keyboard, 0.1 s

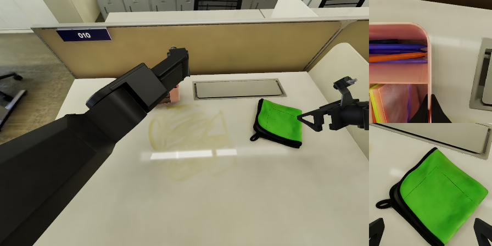R 441 404 268, -22 79 57, 93 0 36, 99. L -37 484 511, -7 95 31, 98 1 18, 2. Base. Camera 581, 0 87 50, 100 0 0

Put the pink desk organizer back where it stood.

L> d1 f3 w1 k1 x2 B 0 0 -0.1
